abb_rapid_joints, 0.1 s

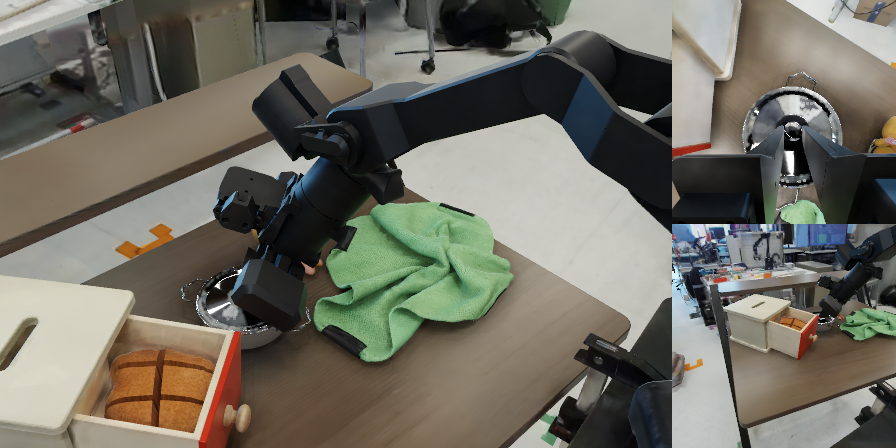R joints -4 146 113 -28 -21 -33, 587 16 49, 47 32 -82, 56 -83 -1, 14. Camera 167 360 540, 53 -59 -61, -75 -66 0
MoveAbsJ [-4.3,146.3,112.6,-28.1,-20.7,-32.9], vmax, fine, tool0;
g_MoveTo 13.6;

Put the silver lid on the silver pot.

MoveAbsJ [-4.3,146.1,112.2,-27.8,-20.6,-32.9], vmax, fine, tool0;
g_MoveTo 42.2;
